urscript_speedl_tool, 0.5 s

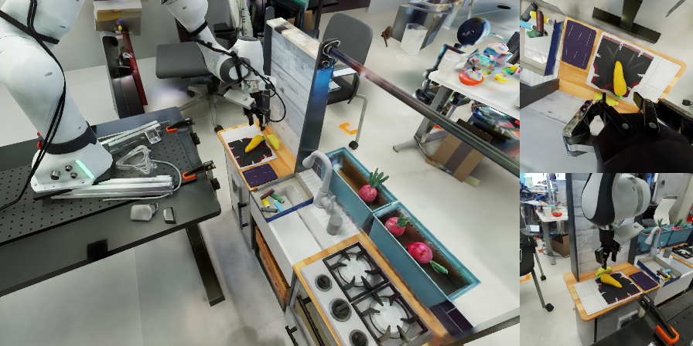R -14 703 908, 7 99 -9, -72 11 68, 61. Camera 811, 0 74 68, 100 0 0

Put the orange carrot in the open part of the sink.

speedl(in_tool([-0.003, 0.017, 0.130, -0.16, -0.02, -0.25]), a=5)
rq_move(75)
